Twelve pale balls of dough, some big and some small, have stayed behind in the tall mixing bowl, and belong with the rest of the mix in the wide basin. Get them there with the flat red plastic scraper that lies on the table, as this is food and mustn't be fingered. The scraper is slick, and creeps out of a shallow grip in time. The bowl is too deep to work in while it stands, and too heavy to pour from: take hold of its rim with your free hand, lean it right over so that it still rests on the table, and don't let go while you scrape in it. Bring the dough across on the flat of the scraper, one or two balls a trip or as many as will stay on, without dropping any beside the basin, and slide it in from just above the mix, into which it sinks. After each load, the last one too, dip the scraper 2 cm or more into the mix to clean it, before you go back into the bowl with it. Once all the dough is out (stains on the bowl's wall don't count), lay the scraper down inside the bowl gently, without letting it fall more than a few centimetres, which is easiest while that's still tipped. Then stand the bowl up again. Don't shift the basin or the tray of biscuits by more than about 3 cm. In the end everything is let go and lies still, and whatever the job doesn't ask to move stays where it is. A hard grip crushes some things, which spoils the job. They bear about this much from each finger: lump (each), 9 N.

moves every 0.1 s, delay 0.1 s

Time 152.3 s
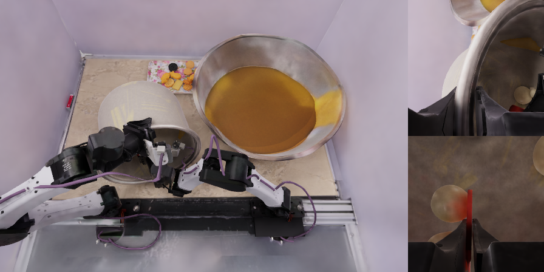C564 R448708353461498592494600499005 L471664343560536571510585448019

R498495498
R499495498
R499495499
R499496499
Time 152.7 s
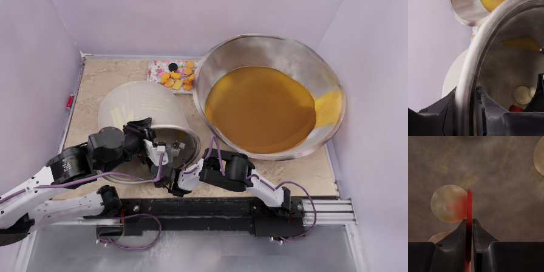C564 R448708353461498592494600500005 L471664343560536571510585448019

R499497499
R499497499
R499497499
R499498499
R501496495
R502494492
R506491484502499501495
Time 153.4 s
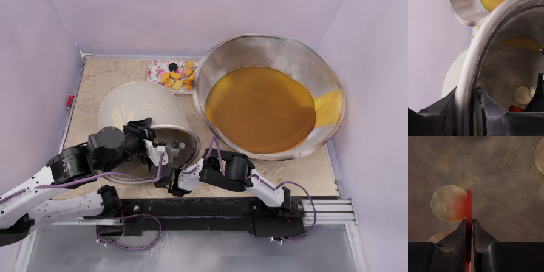C564 R448708352460498592494600500005 L471664343560536571510585448019

R511488479503499502495
R517481474504499503495
R520473471504500506495
R526463467502499507495
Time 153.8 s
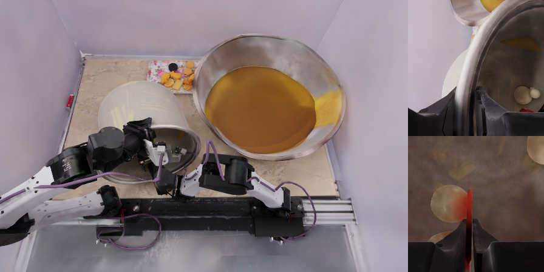C564 R451709344457497590496600502005 L471664343560536571510585448019

R531458464500498508495
R540456463498495505495
R545457464497493503495
R549463470497491500495
